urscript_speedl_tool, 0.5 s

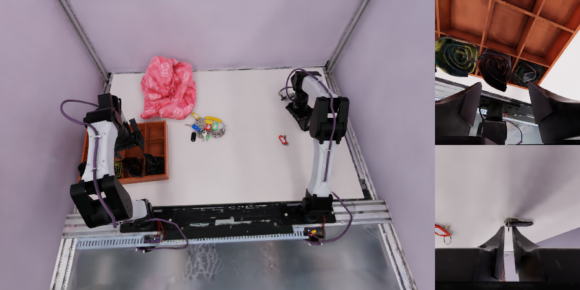R 384 927 585, 16 98 -14, 88 -8 46, 15. L -328 802 399, -12 97 22, 90 1 44, 76. Camera 947, 0 89 47, 100 0 0

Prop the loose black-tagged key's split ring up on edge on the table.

speedl(in_tool([-0.003, -0.001, -0.005, 0.00, 0.00, 0.00]), a=5) # right
rq_move(214) # right
speedl(in_tool([0.000, 0.000, 0.000, 0.00, 0.00, 0.00]), a=5) # left
rq_move(39) # left
